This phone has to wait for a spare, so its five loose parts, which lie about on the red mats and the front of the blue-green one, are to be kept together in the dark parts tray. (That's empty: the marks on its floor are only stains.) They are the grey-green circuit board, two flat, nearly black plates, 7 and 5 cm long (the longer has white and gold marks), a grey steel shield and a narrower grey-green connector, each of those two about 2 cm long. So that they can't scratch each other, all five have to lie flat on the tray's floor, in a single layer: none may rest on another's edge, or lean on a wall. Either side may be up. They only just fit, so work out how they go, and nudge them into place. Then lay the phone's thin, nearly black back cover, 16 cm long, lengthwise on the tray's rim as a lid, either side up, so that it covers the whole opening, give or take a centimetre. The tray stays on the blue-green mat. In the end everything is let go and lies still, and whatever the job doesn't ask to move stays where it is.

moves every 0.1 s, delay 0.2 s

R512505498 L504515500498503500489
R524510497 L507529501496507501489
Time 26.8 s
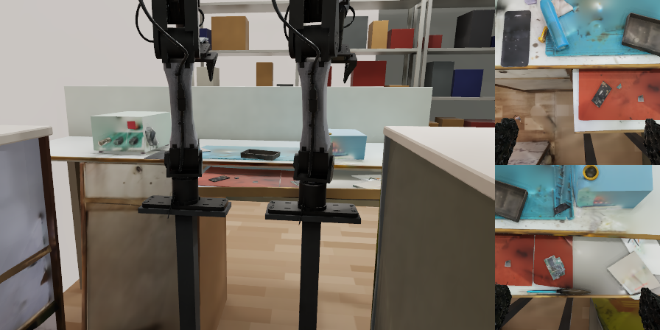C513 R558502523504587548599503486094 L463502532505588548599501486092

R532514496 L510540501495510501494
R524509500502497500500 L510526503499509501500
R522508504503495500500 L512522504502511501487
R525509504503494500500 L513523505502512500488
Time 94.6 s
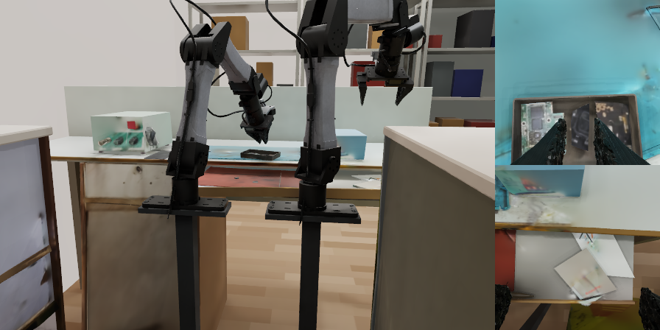C513 R595517518503587549599504487094 L515553571526582551588501453023

L480492455490518506500
L483493456490517505500
L481490455490518506500
L479490453490519506500
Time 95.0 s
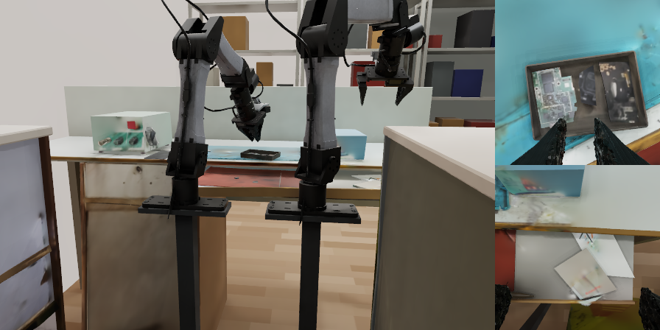C513 R595517518503587549599504487094 L507552560526588539581502441023

L482491455491517506500
L480493452490519507504
L479495450489520508500
L482496456490517506500
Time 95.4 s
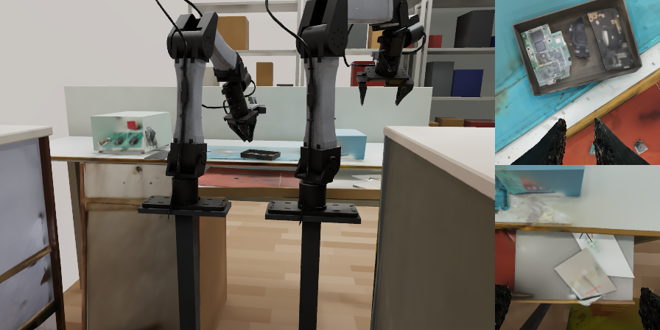C513 R595517518503587549599504487094 L500551551524593528571503430025

L486509462492514504500
L490521467494511503500
L492527472496509502500
L495523483499507500500
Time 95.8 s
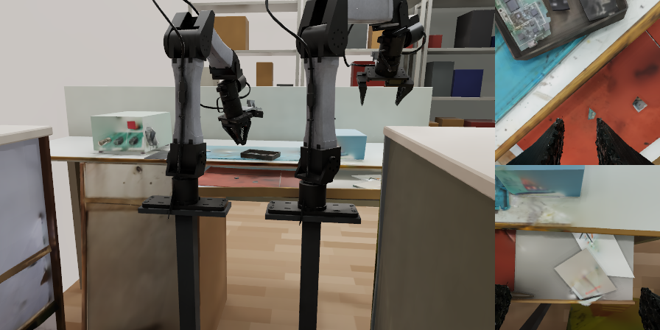C513 R595517518503587549599504487094 L495557540520597515562500422026

L499515496503505498500
L501510502505503497500
L502509502504503497500
L503509501503502498500
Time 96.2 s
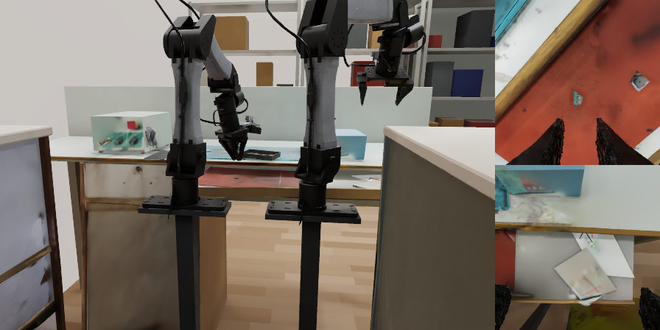C513 R595517518503587549599504487094 L493564537519597513559499420026

L503508501502502498500
L502508500501502498500
L502509498
L501509497
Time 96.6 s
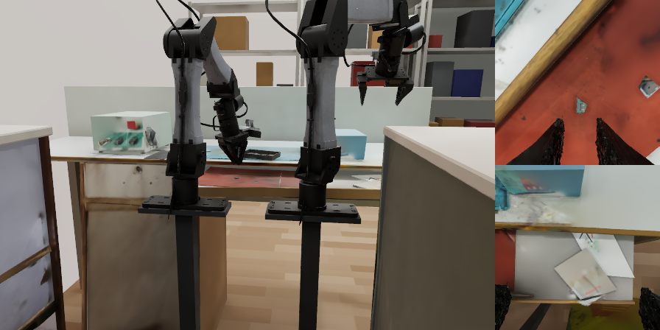C513 R595517518503587549599504487094 L493567538520597515559501419026

L501509497
L501507497
L501504497
L501501498
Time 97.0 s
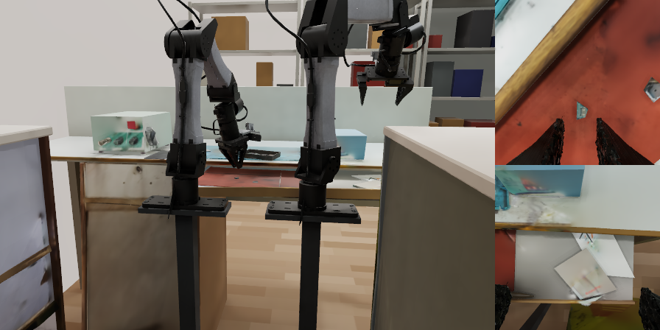C513 R595517518503587549599504487094 L493570537520597515559501419026

L501500498
L501501497
L502501497
L502500497
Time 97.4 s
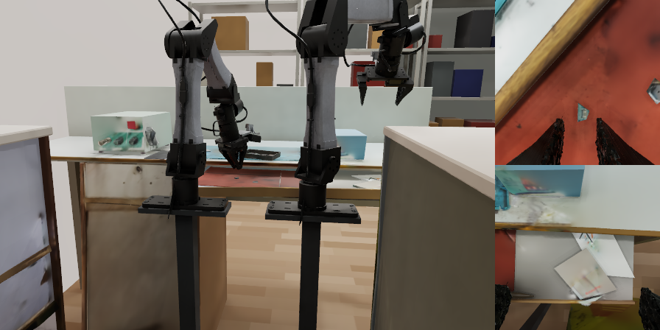C513 R595517518503587549599504487094 L493571538520597515558501419026

L502499498
L501499498
hold
hold
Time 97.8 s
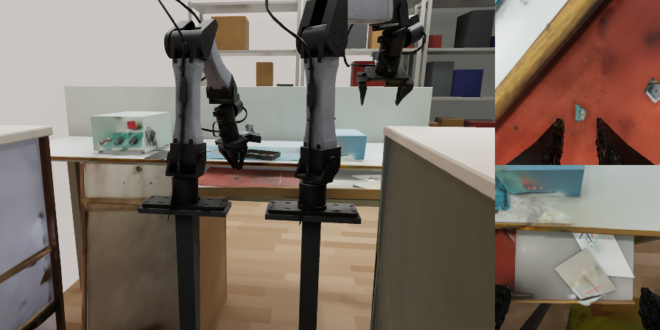C513 R595517518503587549599504487094 L493571537521597515558500418026

hold
L501505500
L501511499
L502514499
L502512501
L503511503
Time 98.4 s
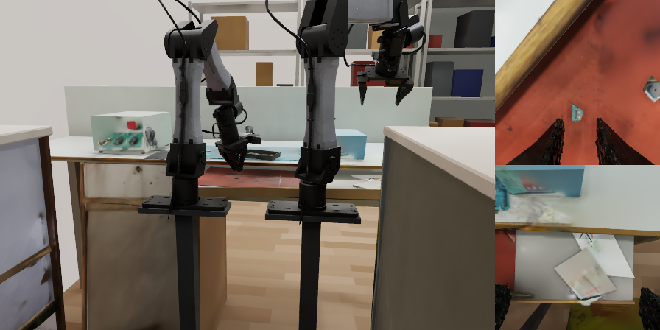C513 R595517518503587549599504487094 L493573536521597514557499418026

L503510504
L502511503
L502509502
L502509501
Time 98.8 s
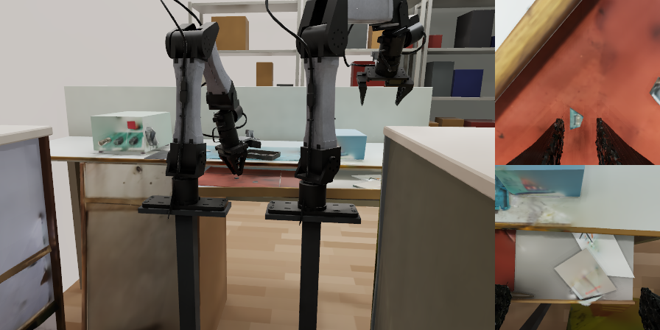C513 R595517518503587549599504487094 L493576536521597514557499418026

L502509501
L502509500
L501507501
L502504501
